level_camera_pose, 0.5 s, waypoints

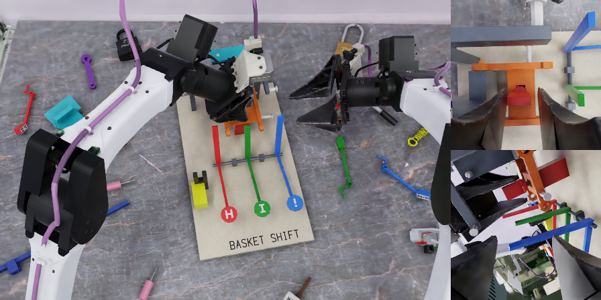R 139 747 443, -91 36 19, 29 90 -33, 60. L 28 763 448, 76 65 10, 14 -1 -99, 32. Camera 868, -1 91 42, 100 1 0
R535687361409536519529590467060 L507691362576565510514499401032

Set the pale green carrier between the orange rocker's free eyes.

L501675362576563513516501401033
